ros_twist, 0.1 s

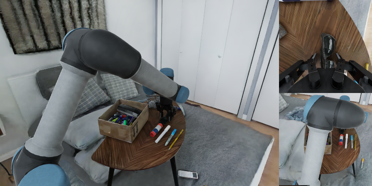R 679 5 20, 0 0 -100, -10 -99 0, 50. Camera -48 -365 599, 71 55 -45, 59 -81 -6

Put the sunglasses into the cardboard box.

twist: {linear: {x: 0.002, y: -0.010, z: -0.006}, angular: {x: 0.00, y: 0.00, z: 0.00}}
gripper: {position: 0.010}
